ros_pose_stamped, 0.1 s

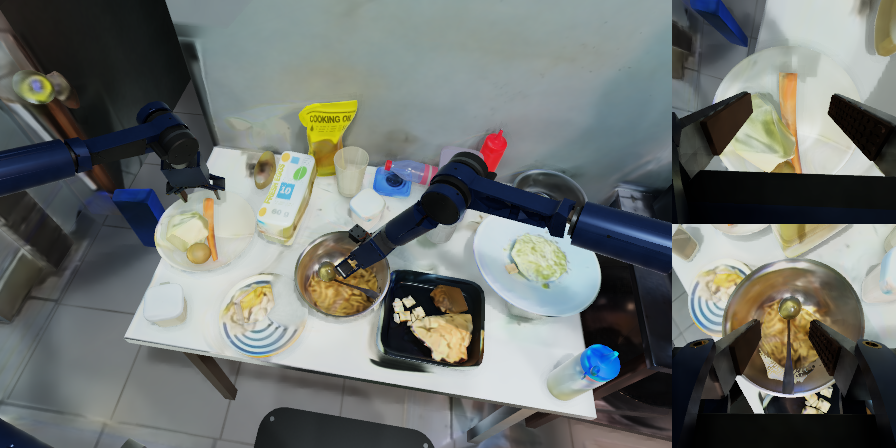R 458 45 147, 15 42 -90, 83 -55 -12, 50. L 620 437 84, 21 6 -98, 27 -96 0, 74. Camera 17 -1 931, 56 9 -82, 16 -99 0
right_pose: {position: {x: 0.4580, y: 0.0452, z: 0.1468}, orientation: {x: -0.864, y: -0.449, z: -0.166, w: 0.157}}
right_gripper: {position: 0.0504}
left_pose: {position: {x: 0.6201, y: 0.4374, z: 0.0838}, orientation: {x: -0.985, y: -0.134, z: -0.107, w: 0.017}}
left_gripper: {position: 0.0735}

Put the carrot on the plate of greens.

right_pose: {position: {x: 0.4581, y: 0.0450, z: 0.1465}, orientation: {x: -0.864, y: -0.449, z: -0.167, w: 0.156}}
right_gripper: {position: 0.0519}
left_pose: {position: {x: 0.6252, y: 0.4394, z: 0.0733}, orientation: {x: -0.984, y: -0.140, z: -0.108, w: 0.017}}
left_gripper: {position: 0.0646}
